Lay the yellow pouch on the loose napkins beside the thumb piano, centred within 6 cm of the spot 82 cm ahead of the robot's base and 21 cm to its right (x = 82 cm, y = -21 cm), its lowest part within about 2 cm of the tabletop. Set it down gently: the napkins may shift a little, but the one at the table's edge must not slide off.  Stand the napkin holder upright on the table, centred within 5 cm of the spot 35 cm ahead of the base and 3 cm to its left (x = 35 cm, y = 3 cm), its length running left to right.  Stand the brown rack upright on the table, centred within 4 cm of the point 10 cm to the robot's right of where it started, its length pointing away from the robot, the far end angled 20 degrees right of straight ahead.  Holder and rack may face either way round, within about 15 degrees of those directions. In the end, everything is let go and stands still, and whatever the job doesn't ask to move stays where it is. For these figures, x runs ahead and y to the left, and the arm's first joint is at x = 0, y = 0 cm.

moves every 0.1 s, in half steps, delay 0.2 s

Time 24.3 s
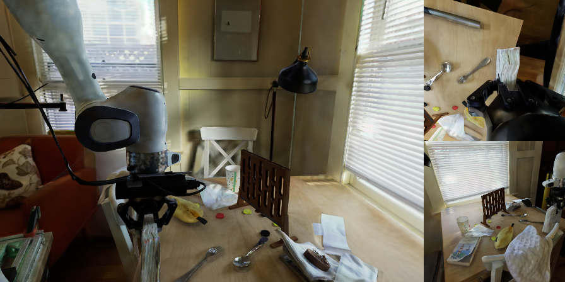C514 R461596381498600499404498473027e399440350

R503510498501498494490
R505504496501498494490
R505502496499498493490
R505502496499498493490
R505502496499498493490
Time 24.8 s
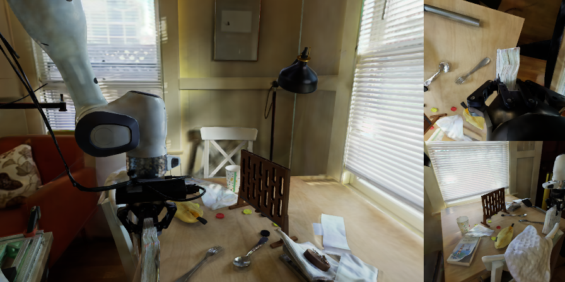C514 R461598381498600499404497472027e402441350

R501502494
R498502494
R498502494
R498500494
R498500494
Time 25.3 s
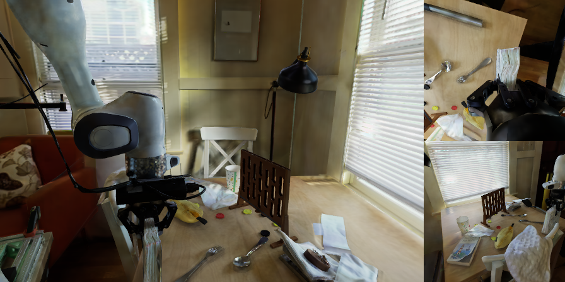C514 R462598381500600499404500471027e402441351

R498498497
hold
hold
hold
R497498500498500501519
R499498498498500501519
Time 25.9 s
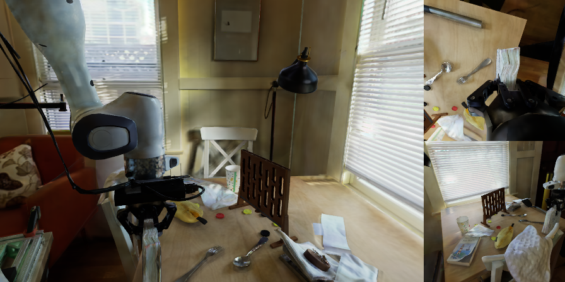C514 R462599381501600499404501471027e402441350

R499498498498500501519
R499498498500500503512
hold
hold
hold
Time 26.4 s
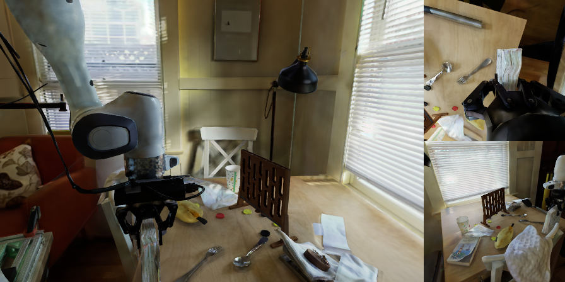C514 R462598381501600499404501472046e402441350

hold
hold
R501500504
R501500504
R502500506
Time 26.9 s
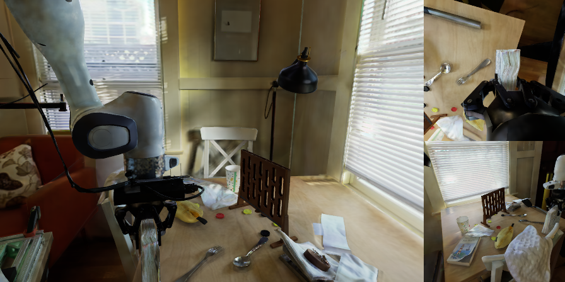C514 R461598380500600498404500472046e401441350

R502472506502498499540
R502444506502498499540
R504402518503496500539
R503372530504494499531
R507386555509490498522
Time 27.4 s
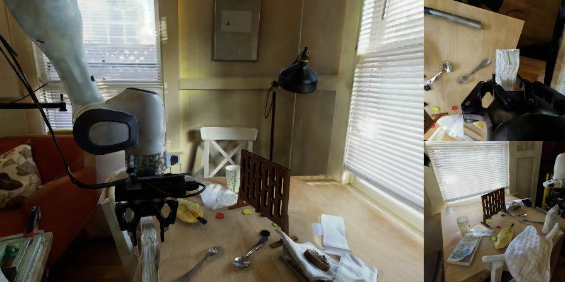C514 R461595381499600499404498472062e398440349

R509412574512488499513
R508446585511488501505
R506478564507490502500
R513498566506490505500
R518512572506490505500
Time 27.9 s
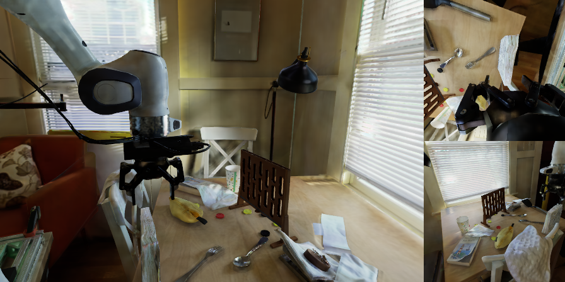C514 R463577392499600504406501466088e383439344

R523520588508488507500
R522522574505492506500
R526532579505490506500
R527538583508490507500
R530544594509488505500
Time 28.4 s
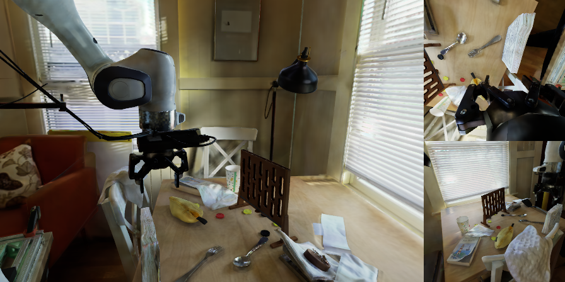C514 R464575405497600509409501460088e388439347

R527540578508490504500
R530548581508490504500
R532552584508490504500
R535558594509488505500
R531552579507492502500
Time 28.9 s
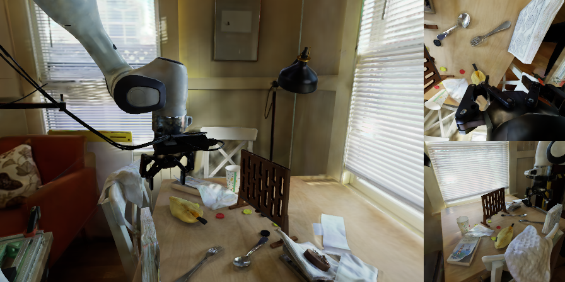C514 R467578416493599513411499454088e398440353

R533560581508492504500
R534564583510490503500
R536568589511488504500
R532560574508492504500
R532566577508492504500
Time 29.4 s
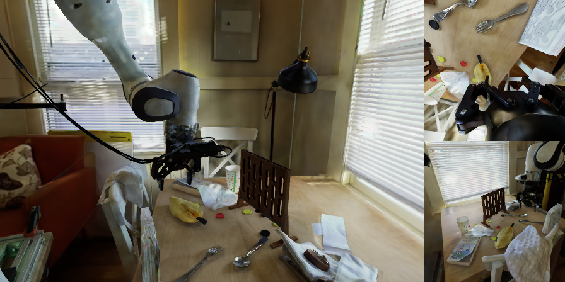C514 R470585431488598518415499447088e410445361

R534568580511490504500
R533572585511490504500
R531564572510492503500
R530564565508494504500
R529558556508494504500
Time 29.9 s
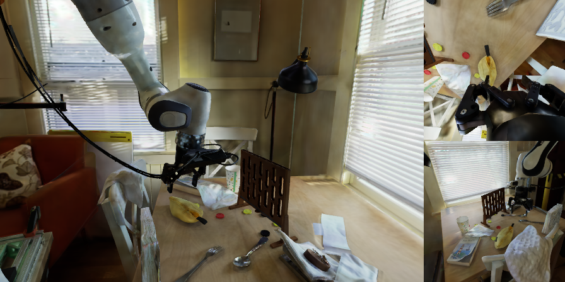C514 R474592443483596521419499441088e420452369

R525552552508494504500
R521548547508496504500
R518542539506496505500
R515538532505498504500
R511536527504498505500
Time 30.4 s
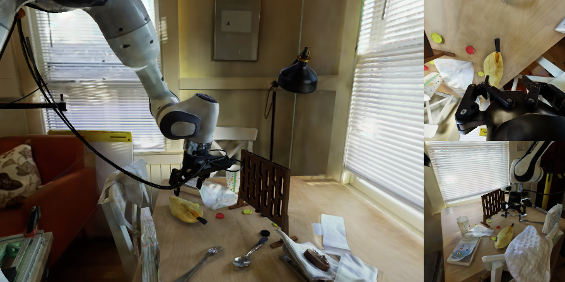C514 R478598452481595524422500437088e428458374

R508534524
R507532522504498505500
R507532522
R505530519
R503526513
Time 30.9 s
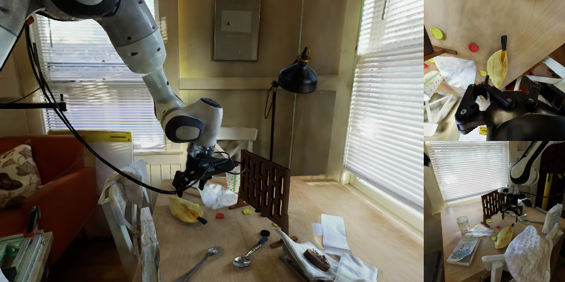C514 R479601456479595525424500435088e431462376

R502524509
R501522504
R500520503
R500520503
R500518503
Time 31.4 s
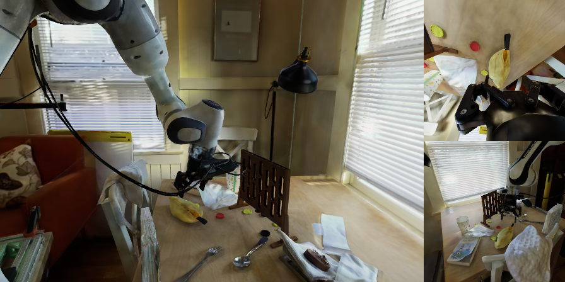C514 R480602457479594526424501435088e433463377

R501514502
R504508502
R503502500
hold
hold
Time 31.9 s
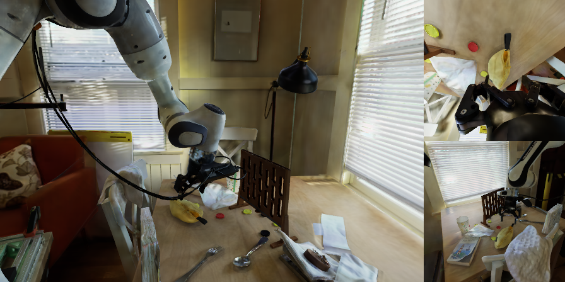C514 R480605458477594526423499436088e435465377

hold
hold
hold
R503514500
R505530506499502498500
R505552509
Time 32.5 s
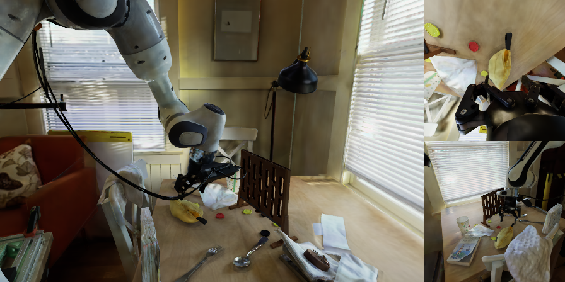C514 R480605458477594526424500435088e435466377

R503572510
R503580510
R503578510
R504566512
R506554511
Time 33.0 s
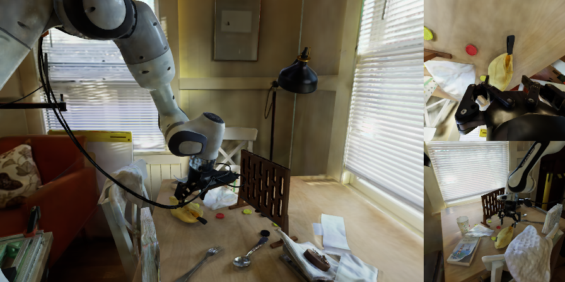C514 R480613458478594526423499436088e438470379

R506542511
R505534509
R505530509
R503528508
R503524508
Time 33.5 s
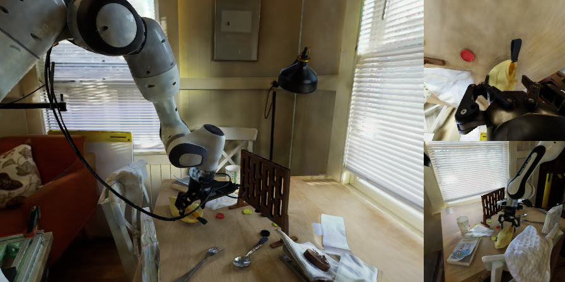C514 R480621458477594526423499436088e442476381

R502524506
R501526504
R499522506
R498520504
R498516504
